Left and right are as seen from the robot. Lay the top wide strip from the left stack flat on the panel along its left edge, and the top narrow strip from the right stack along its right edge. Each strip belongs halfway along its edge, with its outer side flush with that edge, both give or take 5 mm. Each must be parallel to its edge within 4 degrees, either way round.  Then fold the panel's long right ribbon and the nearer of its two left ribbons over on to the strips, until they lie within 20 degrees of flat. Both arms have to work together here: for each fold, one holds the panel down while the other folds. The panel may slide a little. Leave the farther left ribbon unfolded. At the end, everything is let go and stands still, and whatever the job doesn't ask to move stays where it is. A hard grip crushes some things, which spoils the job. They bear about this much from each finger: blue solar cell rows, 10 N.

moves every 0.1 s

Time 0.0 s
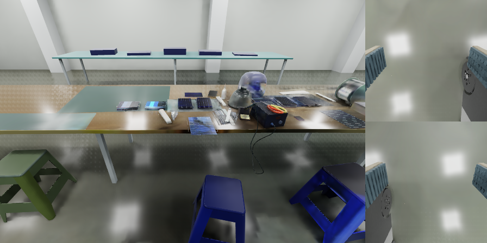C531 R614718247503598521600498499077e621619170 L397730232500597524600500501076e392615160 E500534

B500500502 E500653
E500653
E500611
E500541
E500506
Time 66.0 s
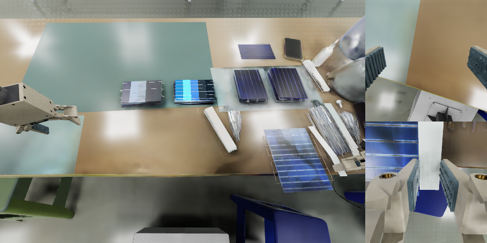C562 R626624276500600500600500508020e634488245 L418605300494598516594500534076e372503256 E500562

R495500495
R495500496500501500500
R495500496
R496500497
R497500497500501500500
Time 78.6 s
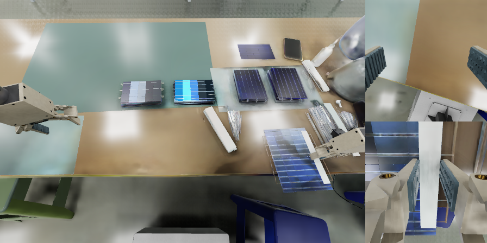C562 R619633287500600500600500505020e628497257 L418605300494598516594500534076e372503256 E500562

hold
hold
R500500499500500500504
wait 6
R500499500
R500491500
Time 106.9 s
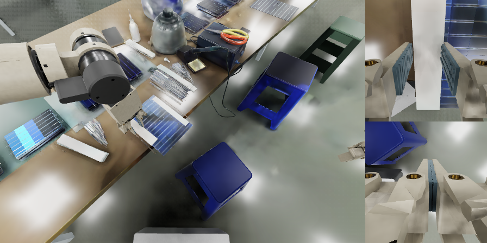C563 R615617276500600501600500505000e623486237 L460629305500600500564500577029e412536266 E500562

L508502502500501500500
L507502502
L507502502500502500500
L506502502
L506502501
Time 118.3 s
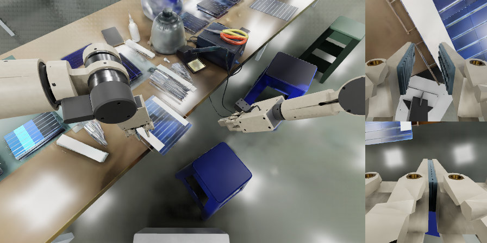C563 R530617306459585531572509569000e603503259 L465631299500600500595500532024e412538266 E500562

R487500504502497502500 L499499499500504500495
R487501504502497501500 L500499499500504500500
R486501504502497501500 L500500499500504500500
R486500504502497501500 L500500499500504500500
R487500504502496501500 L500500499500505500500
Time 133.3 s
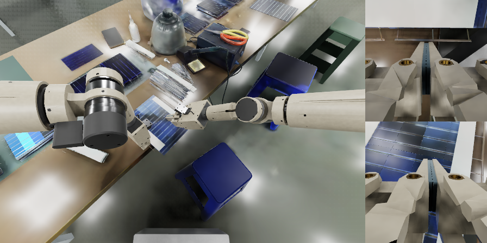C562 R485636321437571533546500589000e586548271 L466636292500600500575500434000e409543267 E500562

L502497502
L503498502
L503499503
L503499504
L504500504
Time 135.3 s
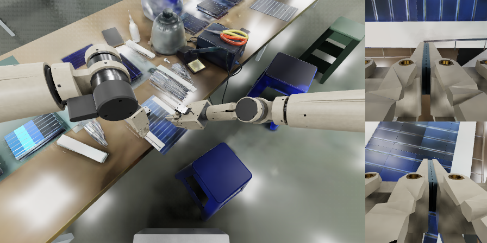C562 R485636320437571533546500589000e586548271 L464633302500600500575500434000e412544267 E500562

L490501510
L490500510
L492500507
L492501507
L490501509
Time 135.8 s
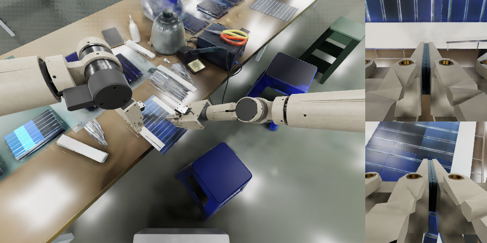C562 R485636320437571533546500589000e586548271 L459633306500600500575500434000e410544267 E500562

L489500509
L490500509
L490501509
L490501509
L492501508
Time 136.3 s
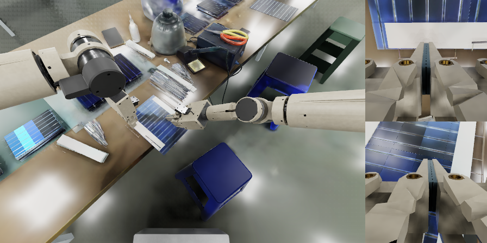C562 R485636320437571533546500589000e586548271 L454633311500600500575500434000e408545268 E500562

L492501507
L492500507
L492500507
L493501507
L494501506
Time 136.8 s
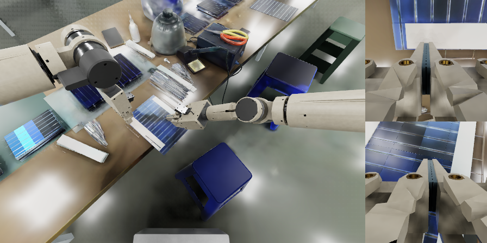C562 R485636320437571533546500589000e586548271 L449633315500600500575500434000e407546268 E500562

L495500505
L495500505
L495501504
L496501504
L496500504
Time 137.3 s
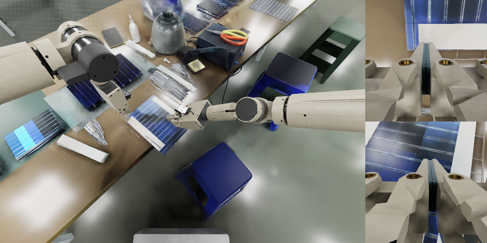C562 R485636320437571533546500589000e586548271 L447633317500600500575500434000e408547268 E500562

L497500503
L497501502
L498502502
L498502502
L498502501
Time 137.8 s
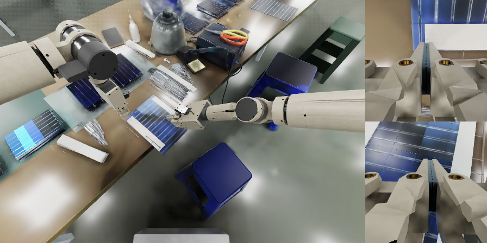C562 R485636320437571533546500589000e586548271 L445634318500600500575500434000e408548268 E500562

L498502502
L498502502
L499502501
L499501501
L499501501
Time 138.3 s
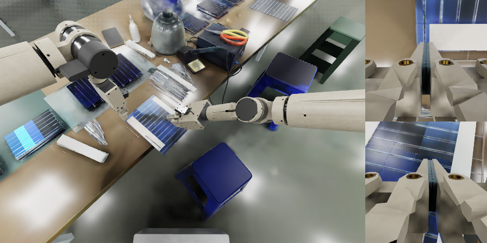C562 R485636320437571533546500589000e586548271 L444634319500600500575500434000e408549268 E500562

L499502501
L499502501
L498502501
L498502501
L499501502
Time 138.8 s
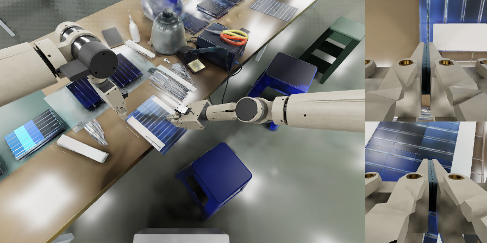C562 R485636320437571533546500589000e586548271 L444635320500600500575500434000e408549268 E500562

L499501502
hold
hold
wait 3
L500502500
L500503500
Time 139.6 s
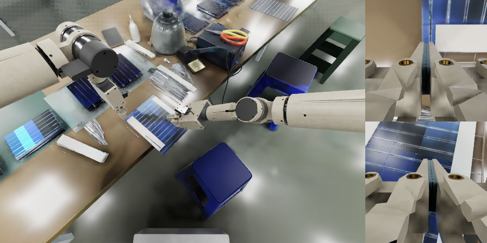C562 R485636320437571533546500589000e586548271 L443636320500600500575500434000e409550268 E500562

L500503500
L500503500
L500503500
L500503500
L500503500
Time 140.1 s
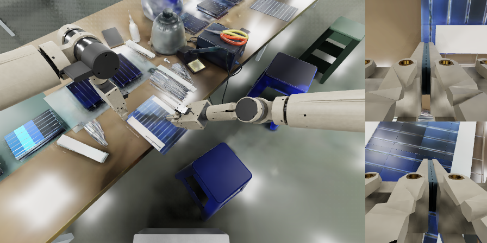C562 R485636320437571533546500589000e586548271 L443637320500600500575500434000e409550267 E500562

L500503500
L500502500
hold
L500502500
L499502500
hold
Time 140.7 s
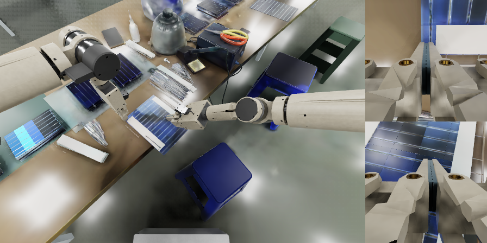C562 R485636320437571533546500589000e586548271 L443638320500600500575500434000e409551267 E500562

L500501500
L500502500
L500502499
L500502500
hold
L500502499
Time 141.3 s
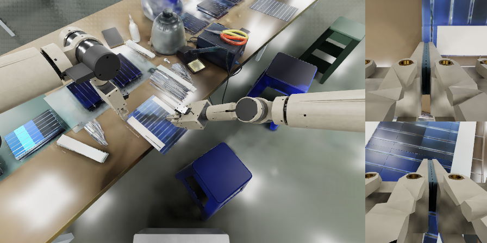C562 R485636320437571533546500589000e586548271 L443638321500600500575500434000e410551267 E500562

L500502499
L500500500
hold
hold
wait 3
L501501499
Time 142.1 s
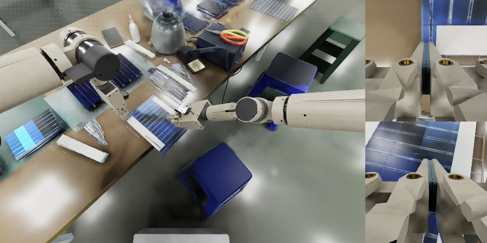C562 R485636320437571533546500589000e586548271 L443638320500600500575500434000e410551267 E500562

L501501499
L501500499
L502500499
L502501498
L502501498
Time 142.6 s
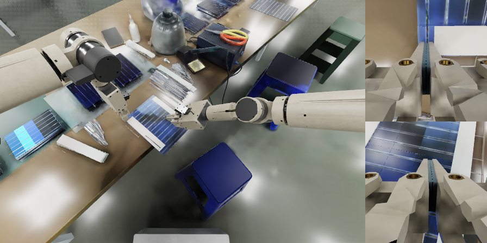C562 R485636320437571533546500589000e586548271 L444638320500600500575500434000e409551267 E500562

hold
L501500499
L502501498
hold
hold
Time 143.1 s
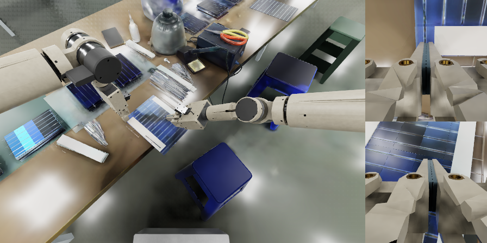C562 R485636320437571533546500589000e586548271 L444638319500600500575500434000e409550268 E500562

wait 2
L500494499
L500488499
L500487499
L500493499
R501491499 L505485488
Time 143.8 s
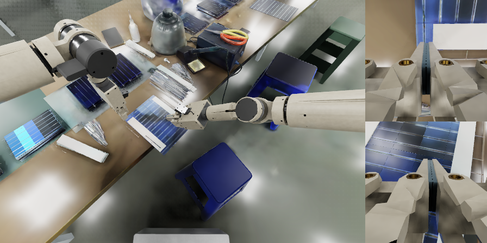C562 R485636320437571532546500589000e587546271 L445633318500600500575500434000e407547268 E500562

R502481499 L511475477
R509471497 L512471474
R515464494 L512472473
R512474496 L507482484
R507486499 L502493495
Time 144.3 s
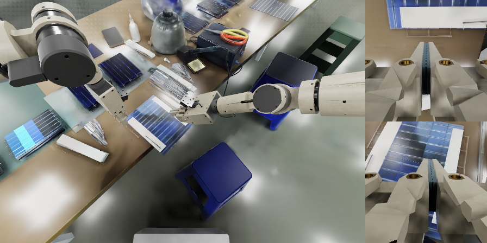C563 R490623318437571532546500589000e592533270 L450621307500600500575500434000e400537268 E500562

R505491499 L501497497
R504492499 L501497497
R503493499 L501497497
R503494499 L501498498
R503495499 L501498498
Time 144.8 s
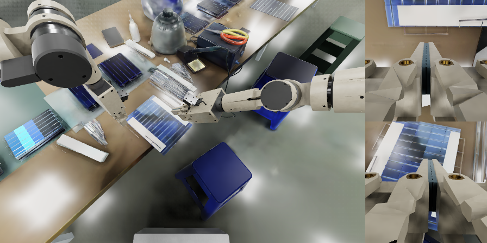C563 R492619317437571532546500589000e594529270 L451620305500600500575500434000e400535268 E500562

R503495499 L501498498
R503495499 L501498498
R502495500 L501499498
R502496500 L501499499
R501497500
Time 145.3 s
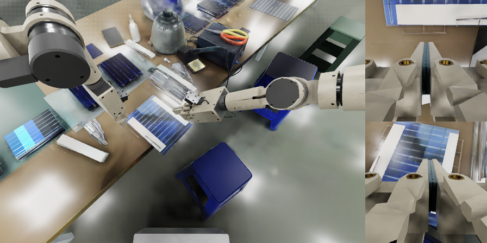C563 R493617316437571532546500589000e595527270 L451619305500600500575500434000e400535268 E500562

R501498500
R501497500
R502497500
R502497500
R501498500
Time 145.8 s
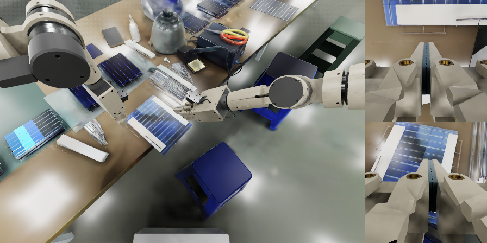C563 R494616316437571532546500589000e595526269 L451619305500600500575500434000e400535268 E500562

R501498500
R501498500
R501497500
R501497500
R501498500
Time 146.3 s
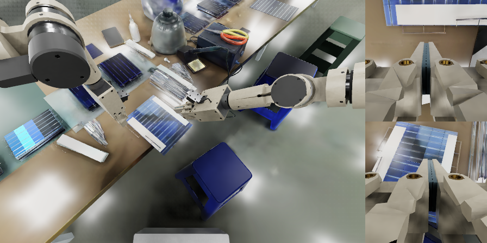C563 R494614315437571532546500589000e596525269 L451619305500600500575500434000e400535268 E500562

R501498500
R501498500
R502498500
R501498500
hold
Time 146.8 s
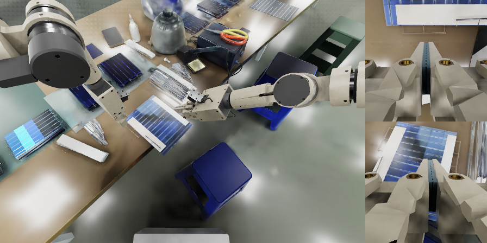C563 R495614315437571532546500589000e596524269 L451619305500600500575500434000e399535268 E500562

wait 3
B498502505
B496505511
B495508516
B494511519
B494512521
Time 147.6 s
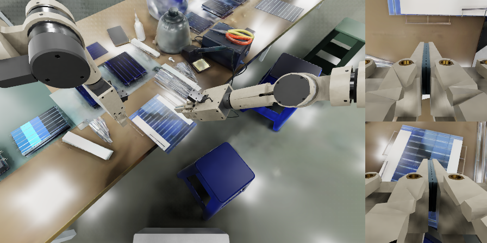C562 R494611320437571532545500589000e596521274 L450616309500600500575500434000e399532272 E500562

B494513521
B494513521
B494513521
B494513521
B494513521
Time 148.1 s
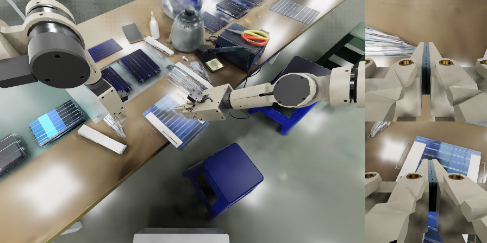C562 R495609320437571533546500589000e597519273 L451614309500600500575500434000e400530273 E500562

B494513521
B494513520
B494513520
B495512521
B495512521
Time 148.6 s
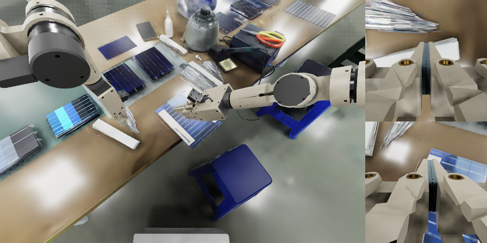C562 R491609321437571532546500589000e593519275 L448614310500600500575500434000e397530273 E500562

B495512521
B498510521
B501507521
B504503521
B505501521
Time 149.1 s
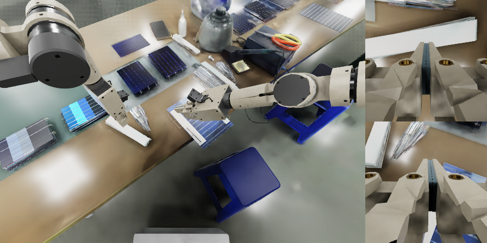C562 R496607315437571532546500589000e598517269 L453612304500600500575500434000e401528267 E500562

B506500520
B507500520
B507500521
B508499521
B507499521
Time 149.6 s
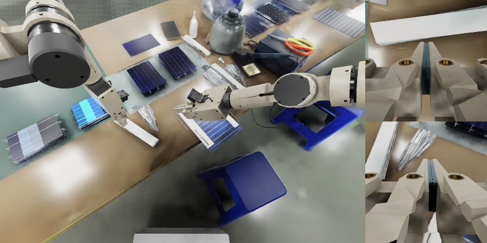C561 R495608323437571532546500589000e597519276 L451614312500600500575500434000e400530275 E500562

B508499521
B508499521
B508499521
B507499521
B507499521
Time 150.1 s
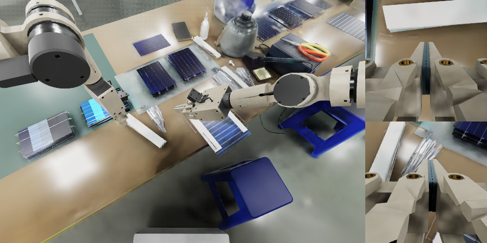C562 R492610322437571532545500589000e594520276 L448615310500600500576500435000e398531273 E500562

B507499521
B508499521
B506499515
B504499509
hold
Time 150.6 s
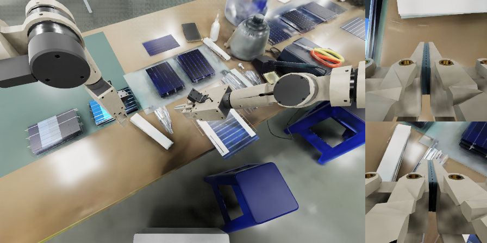C562 R493614323437571533546500589000e595524276 L449619313500600500575500433000e398535277 E500562

hold
hold
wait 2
R504500500500499499500 L506500500502500498500
R507500501500497498500 L512500500503501497500
R508500501500497497500 L513500500503501497500
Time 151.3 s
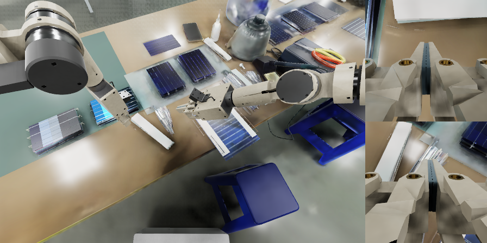C562 R495614323438572531544499590000e596524276 L453619313503600503574500433000e397535277 E500562

R507501501500497497500 L513500501503501497500
R507501501501497497500 L512500501503501497500
R508500501500497497500 L513500500503501497500
R508500501500496497500 L514500500503501497500
R508500502500497498500 L514500501503501496500
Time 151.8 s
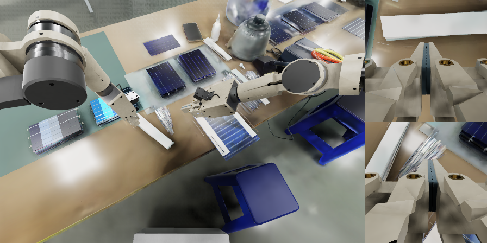C562 R499614324440576527538497592000e597523276 L461619313509599509573499431000e397535277 E500562

R508501501500497497500 L514500501503501496500
R508501501501496497500 L513500500503500497500
R507500501501497497500 L513500500503501497500
R508500501500497497500 L513500501503501497500
R508501501500496497500 L514500501503501497500
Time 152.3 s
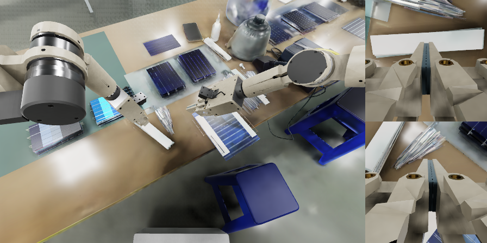C562 R504614324443579524532494595000e598522276 L468619314516598515572499430000e397535277 E500562

R508501501500497497500 L514500500504501497500
R508500501500497497500 L514500500503501497500
R508500501500497497500 L513500501503501497500
R508500501500497498500 L514500500503501496500
R508501501500496497500 L514501500503501496500
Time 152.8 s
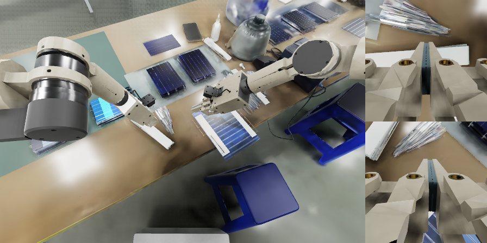C562 R508615324446582520526493596000e599521275 L476618314523595520570498429000e398535277 E500562

R505501501500498498500 L508501500
R504500501500498499500 L508500500502500498500
R507500501500497497500 L512500501503501497500
R508501501501497497500 L513500500503501497500
R508501501501496497500 L514500500503501497500
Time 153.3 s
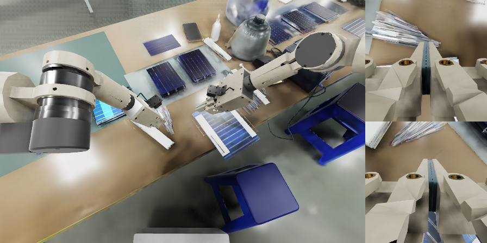C562 R511615325449584518520492598000e599521275 L482618314528593525570498428000e399536277 E500562

R509501501500496497500 L514501501503501497500
R508500501500497497500 L514501501503501497500
R508500501500497497500 L514500500504501497500
R505500501 L508500499502500498500
R504500500500498498500 L508501500502501498500
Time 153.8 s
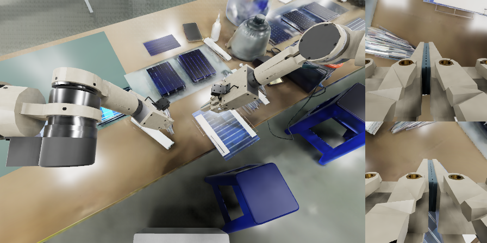C562 R515615325453587515514491599000e599521275 L489618314533590530568498427000e400537277 E500562

R507501500500497497500 L512500501503501497500
R508501501500496497500 L513500500503501497500
R508501501500496497500 L514501500503501497500
R507501501500497497500 L514501500503501496500
R508500501500497497500 L514500500503501496500
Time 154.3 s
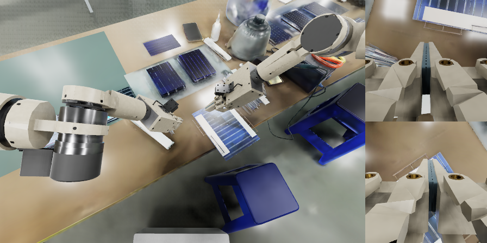C562 R519616325457589512508491599000e598521275 L496618315540585534567498426000e402540277 E500562

R508500501501496497500 L513500500503501497500
R505500501 L508501500
R505501500500498499500 L509501500502500498500
R507501500500497498500 L513501501503500497500
R508501501500497497500 L513502500503501497500
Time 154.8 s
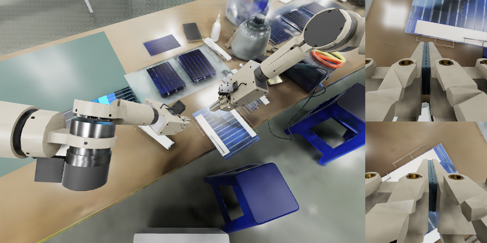C562 R523616325460591510502490599000e598521275 L502618315545581538566499425000e404542277 E500562

R508500501500497497500 L513501500503501497500
R507500501500496497500 L514501500503501497500
R507501501500496497500 L514502500503501497500
R507501501500497497500 L514502500503501497500
R506501501500498498500 L510501500502501498500
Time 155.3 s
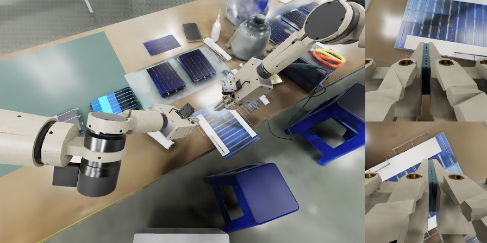C562 R527616326464593507495490599000e597521275 L510618315550576542565499424000e407546276 E500562

R506501500500498498500 L510503500502500498500
R507501500500497497500 L512505500502500497500
R507500501500496497500 L513506500502501498500
R507500501500497498500 L513505500502501498500e509505498
R507501501500497498500 L513505500502501498500
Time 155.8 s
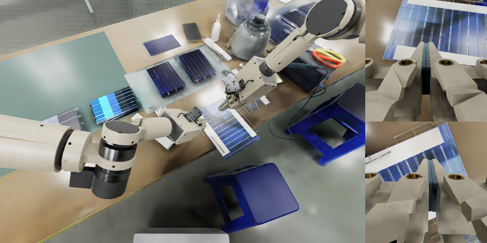C562 R531616326468595505489491599000e596521275 L516621316554572544564499423000e410550276 E500562

R508501501500497497500 L512505501502501498500
R507501501501497497500 L513505500502500497500
R506501501501497497500 L512505500502500498500
R507500500500497497500 L511507499
R508500500500496497500 L511509500501500499500
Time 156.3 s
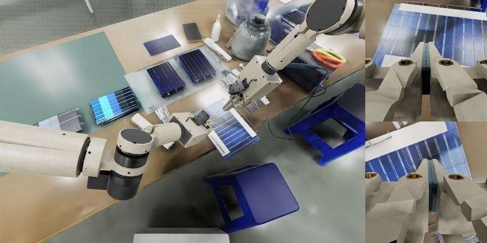C562 R535617326474596504483491598000e595521275 L523624316556569546563500423000e415555274 E500562

R508501501500496497500 L511509500501501498500
R508501501500497497500 L511509500501501499500
R508501501500497497500 L510509500501500499500
R508501501500496497500 L511509499
R508501500500496497500 L511509500501500499500
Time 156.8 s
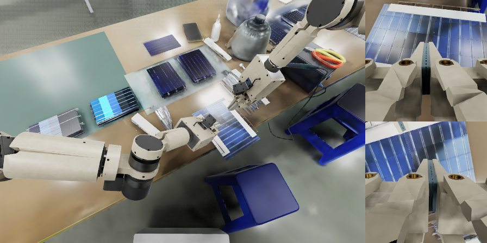C562 R539617327478598503476492597000e593522275 L528628316558567547563500422000e419560272 E500562

R505500500 L507505500
R508501501500497498500 L505505500
R512503501500495496500 L507506500501500499500
R514503501500495495500 L508507500
R514503501500495495500 L507507500
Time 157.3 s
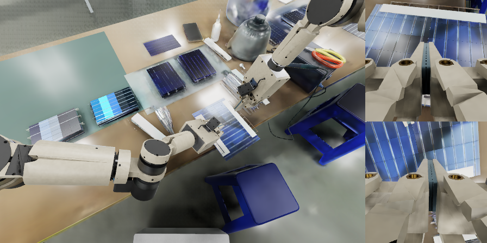C562 R545618327485599501468494595000e592522275 L532631316559565548563500422000e423564269 E500562

R511503501500496496500 L506505499501501499500
R510504501500496497500 L503503499
R512506501500496498500
R513507501500497498500
R513507501500497497500
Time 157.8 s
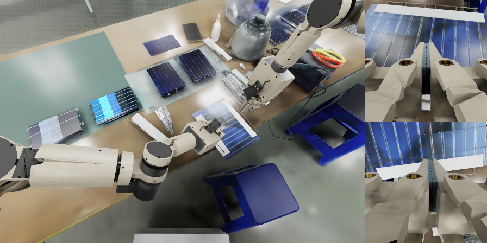C562 R551621327491600500461496592000e593523276 L534632316560564548562500422000e423566268 E500562

R512507501500497497500
R512507501500497497500
R512507501500497497500
R511508501
R510508501500498499500
